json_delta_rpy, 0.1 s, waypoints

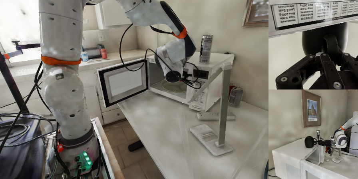R 670 216 360, 68 73 11, -73 68 2, 18. Camera 48 -470 535, 37 83 -42, 90 -44 -8

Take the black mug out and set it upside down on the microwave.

{"arm": {"position": {"x": 7.7, "y": 2.0, "z": -1.7}, "rotation": {"roll": 0.0, "pitch": -1.3, "yaw": 0.6}, "grip": 0.00}}
